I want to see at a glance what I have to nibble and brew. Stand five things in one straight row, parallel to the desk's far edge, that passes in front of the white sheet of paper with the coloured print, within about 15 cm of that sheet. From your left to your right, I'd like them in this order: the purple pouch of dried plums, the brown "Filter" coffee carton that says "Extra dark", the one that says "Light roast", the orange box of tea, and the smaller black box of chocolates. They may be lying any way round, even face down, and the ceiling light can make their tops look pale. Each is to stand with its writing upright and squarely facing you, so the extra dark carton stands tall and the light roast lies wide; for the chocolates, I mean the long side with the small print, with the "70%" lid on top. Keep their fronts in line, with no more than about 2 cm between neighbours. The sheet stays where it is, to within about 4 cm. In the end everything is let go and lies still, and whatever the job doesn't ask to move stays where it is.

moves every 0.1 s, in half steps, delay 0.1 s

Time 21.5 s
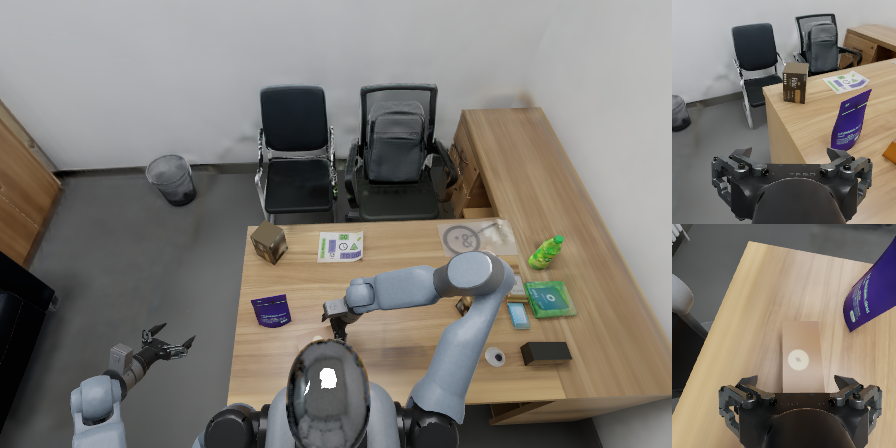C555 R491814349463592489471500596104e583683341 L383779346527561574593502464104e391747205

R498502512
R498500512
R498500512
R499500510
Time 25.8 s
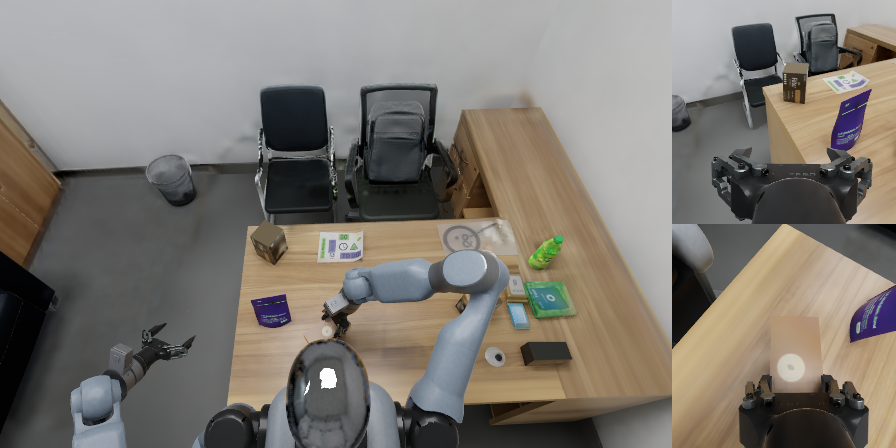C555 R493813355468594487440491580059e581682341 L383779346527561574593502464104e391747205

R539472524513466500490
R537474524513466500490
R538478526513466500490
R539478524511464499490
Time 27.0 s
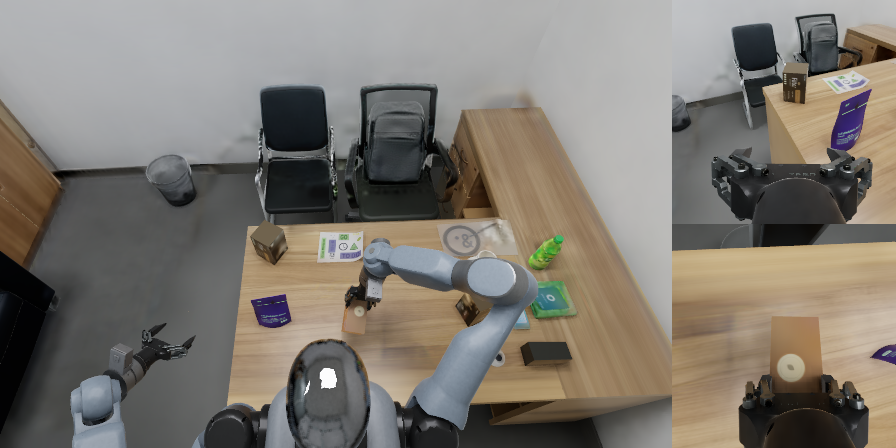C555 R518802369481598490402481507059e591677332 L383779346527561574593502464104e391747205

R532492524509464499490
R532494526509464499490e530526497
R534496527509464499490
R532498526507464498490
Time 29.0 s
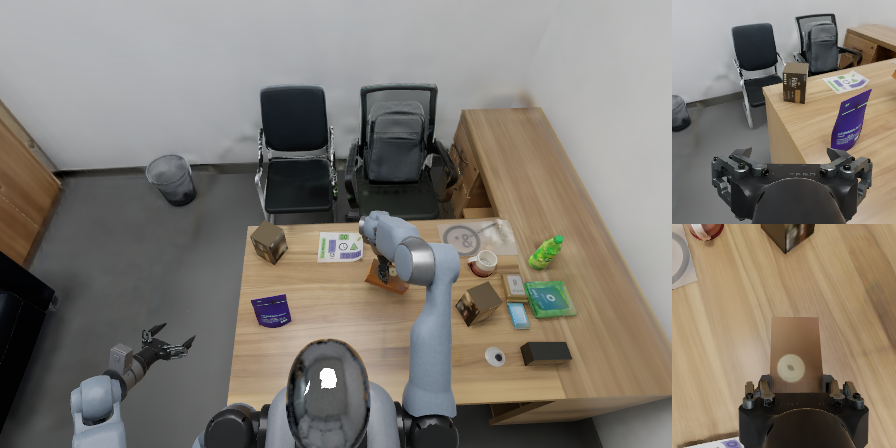C555 R549810405521598494474500403060e552677345 L383779346527561574593502464104e391747205

R512536543497468482490e492554533
R508542542497470482490
R503550530496474484490
R503558524499480489490e500560527
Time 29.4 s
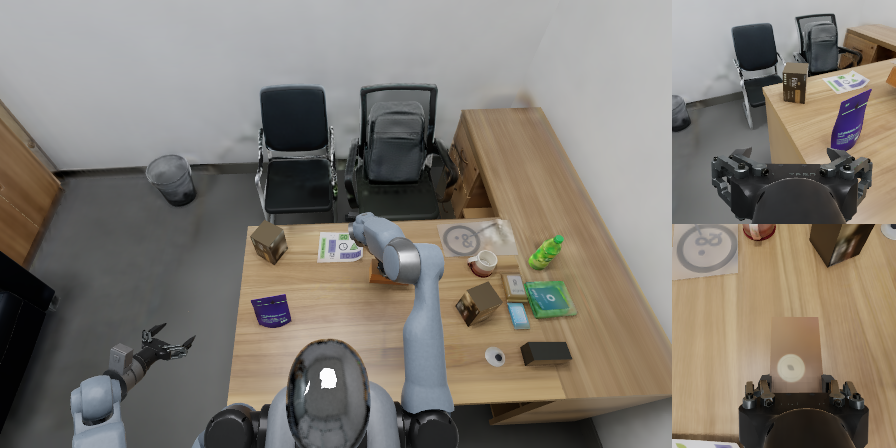C555 R552818413535594499497500400060e547687350 L383779346527561574593502464104e391747205

R501552511499490496490e516550522
R499544502
R499522502
R501510502
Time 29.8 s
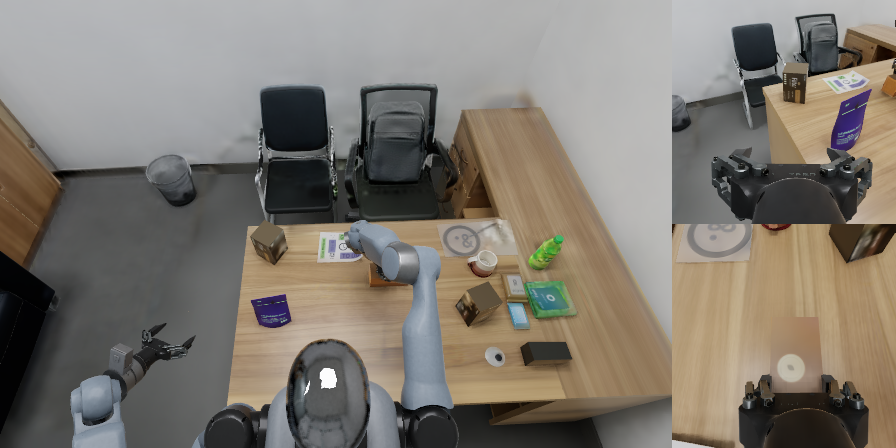C555 R552827415538592500504499400060e548696354 L383779346527561574593502464104e391747205

R501500504500502500540e522512505
R501500502500500500540e522510503
R498502499500502500539
R498500499500500500521
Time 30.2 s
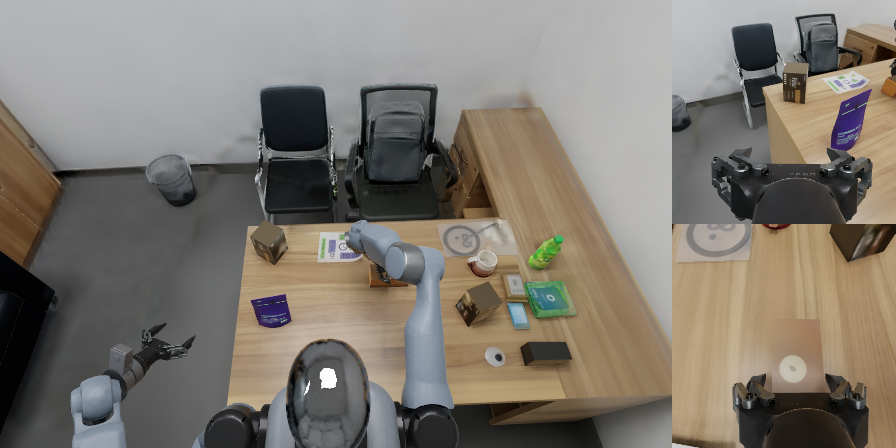C555 R552828416538592500504499400089e551698355 L383779346527561574593502464104e391747205

R499500498500500500507
hold
hold
hold
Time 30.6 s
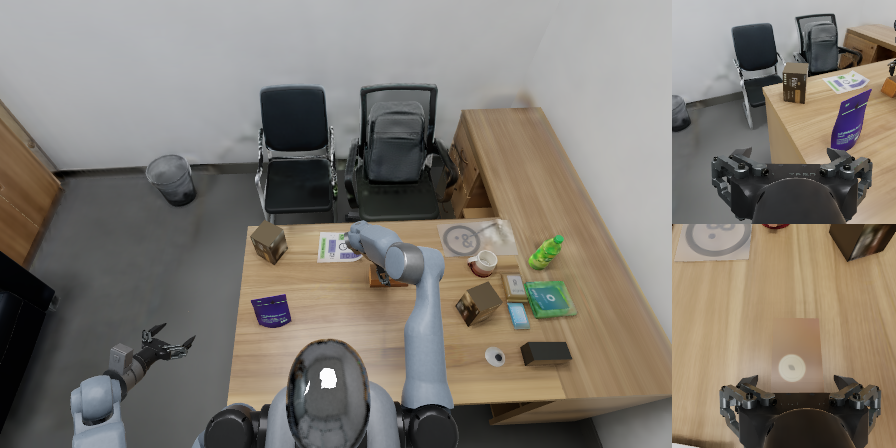C555 R552828415539592500504499400103e551697355 L383779346527561574593502464104e391747205

hold
R494486500
R489474501
R479440502
R473414500e506452481
R478396504e512442474
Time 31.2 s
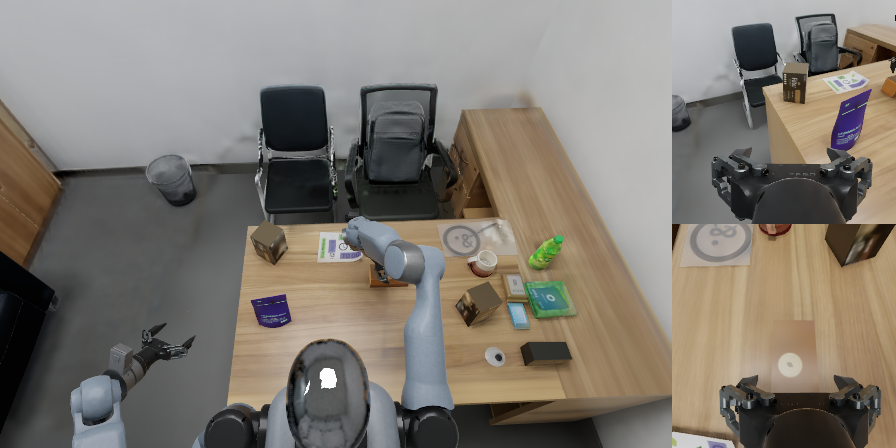C555 R549820415539592500503498400103e550692353 L383779346527561574593502464104e391747205

R487396500
R496394501
R495394503
R495424503
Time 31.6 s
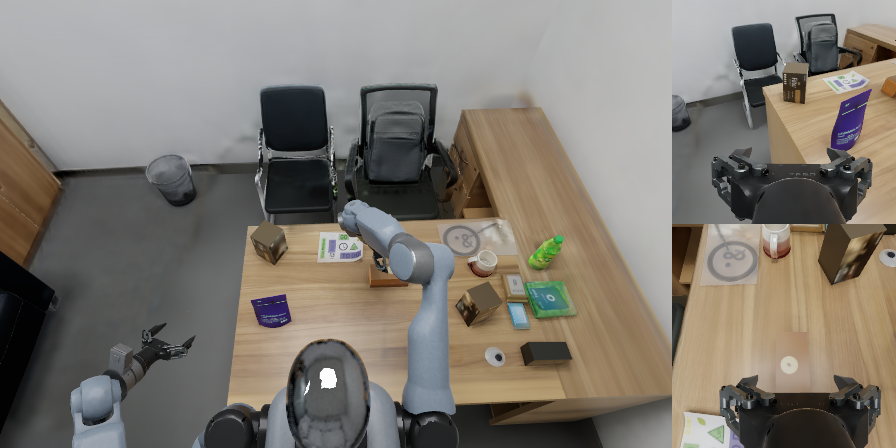C555 R547798415538592500503499400103e551681347 L383779346527561574593502464104e391747205

R497452503
R500482500e513496498
R500494500e514502502
hold
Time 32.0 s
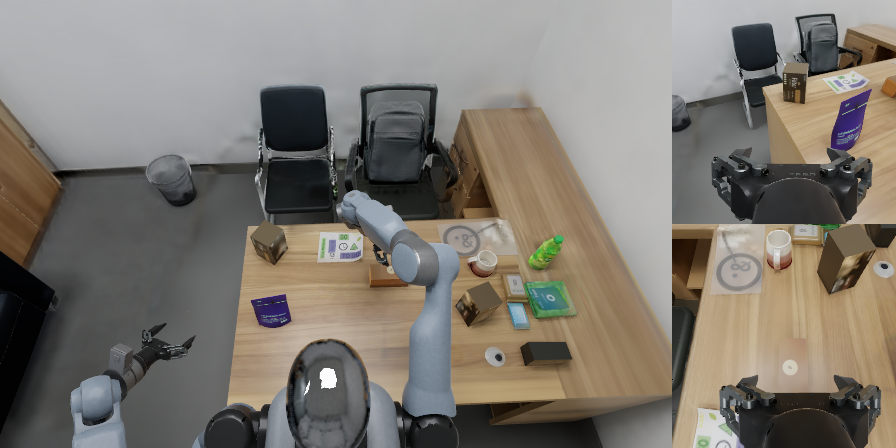C555 R546789416539592501504499400103e552676344 L383779346527561574593502464104e391747205

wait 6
L499500502e497498503
L498504508498504506500e484494510
L494508519496510511500e468488524
L491512529493516515500e453482538
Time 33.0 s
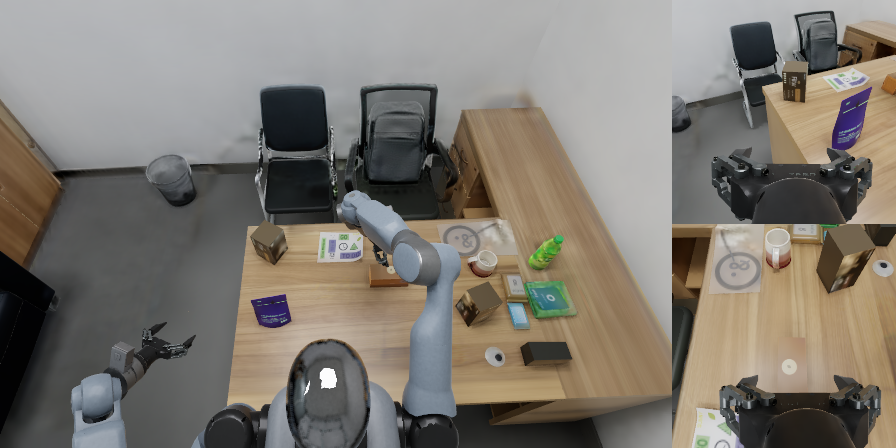C555 R546789415539592500503499400103e552677345 L382780347527562573592504462104e389746207

L489514536492520520500e442476551
L488516545491524524500e436472564
L492518554489528528500e432468578
L493520565490530533500e430464594
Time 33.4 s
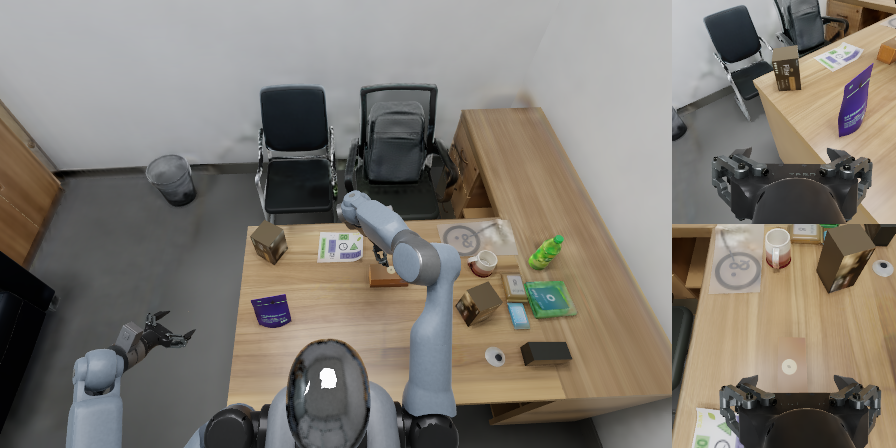C555 R546789415539592500503499400103e552677345 L381783355528571565583516447104e377741219

L496522574489534534500e432462607
L502522582489536536500e437460623
L508522590488538538500e446460636
L517522595488542538500e457462648
